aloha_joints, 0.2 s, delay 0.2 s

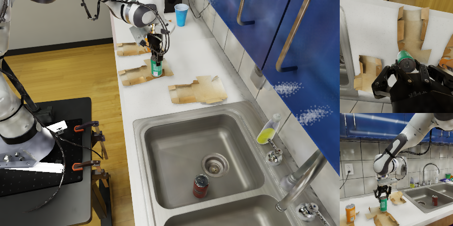R joints 27 31 5 -106 -4 136 22, 546 334 98, -1 -1 -100, -16 99 -1, 58. Camera 407 -573 789, 14 62 -77, 97 -22 0
[0.468, 0.543, 0.091, -1.845, -0.071, 2.369, 0.391, 0.66]

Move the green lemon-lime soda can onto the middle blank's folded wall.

[0.471, 0.574, 0.089, -1.815, -0.074, 2.387, 0.394, 0.20]
